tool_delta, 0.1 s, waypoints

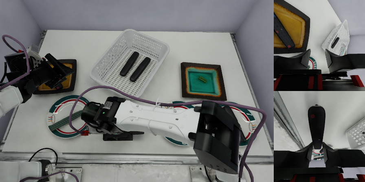R -26 638 167, 1 99 12, -2 -12 99, 35. L -294 581 391, 25 58 78, 75 -62 23, 57. Camera 707, 1 88 47, 100 -1 0

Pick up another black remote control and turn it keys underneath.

R517536452478512499465 L482529489484483491501
